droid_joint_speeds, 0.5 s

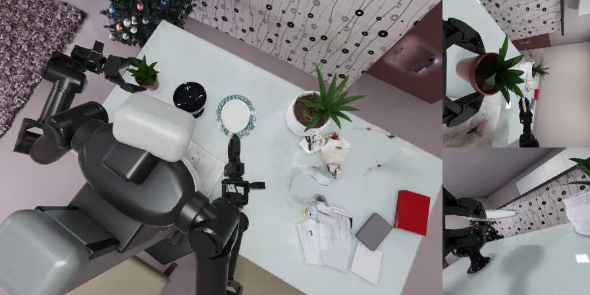R joints 46 -26 5 -126 -119 17 8, 310 -96 176, 82 56 -11, -29 23 -93, 14. L joints 36 30 44 -125 23 18 -82, 290 308 251, 40 -82 -41, -90 -44 1, 78. Camera 52 -214 1199, 18 13 -97, 58 -82 0

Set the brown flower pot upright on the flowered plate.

[-0.81, 0.02, 0.41, 0.24, 0.28, 0.41, -0.50, 1.00, 0.00, 0.00, 0.00, 0.00, 0.00, 0.00, 0.00, 0.60]
